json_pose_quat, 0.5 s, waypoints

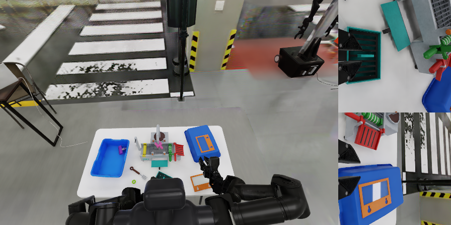R 377 -264 237, 83 10 -54, 8 -100 -6, 22. L 285 37 74, 62 -34 -71, -48 -88 0, 18. Camera -77 -35 1304, 64 -1 -77, -5 -100 -2
{"right": {"position": [0.377, -0.264, 0.237], "rotation": [0.045, -0.878, -0.020, -0.477], "gripper": 0.022}, "left": {"position": [0.285, 0.037, 0.074], "rotation": [0.094, 0.895, -0.228, 0.372], "gripper": 0.018}}

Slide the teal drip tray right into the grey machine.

{"right": {"position": [0.377, -0.264, 0.236], "rotation": [0.045, -0.877, -0.020, -0.477]}, "left": {"position": [0.272, 0.045, 0.076], "rotation": [0.100, 0.884, -0.226, 0.396], "gripper": 0.036}}
